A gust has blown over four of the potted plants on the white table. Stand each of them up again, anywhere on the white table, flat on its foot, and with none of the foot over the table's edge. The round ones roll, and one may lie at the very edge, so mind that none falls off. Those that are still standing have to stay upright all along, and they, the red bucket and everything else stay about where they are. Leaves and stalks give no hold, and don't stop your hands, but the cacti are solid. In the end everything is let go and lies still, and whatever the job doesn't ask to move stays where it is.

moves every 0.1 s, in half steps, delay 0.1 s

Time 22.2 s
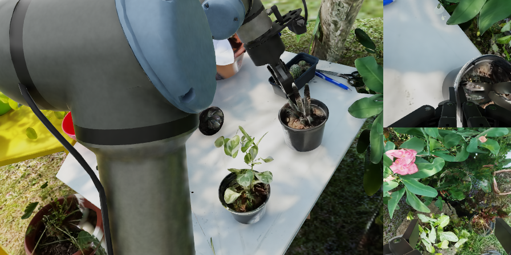C545 R620576309519588543594497465088 L523657409536588470513463408005

L500508500
L500506500
hold
hold
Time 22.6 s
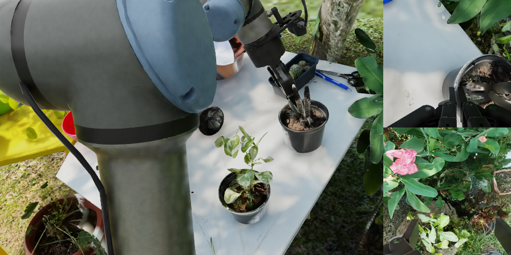C545 R620576309519588543594497465088 L523658409536588470513463408005

hold
L500502500500500500523
L500502500500500500523
L500502500500500500523
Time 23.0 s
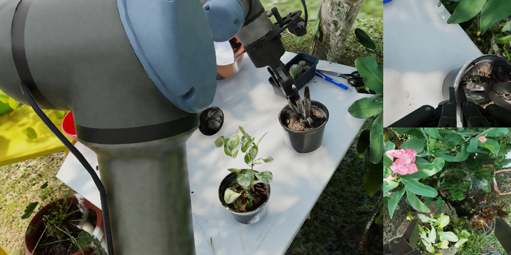C545 R620576309519588543594497465088 L523658409536588470513463408011

L500504500500500500511
L496492502
L492480505
L489468509
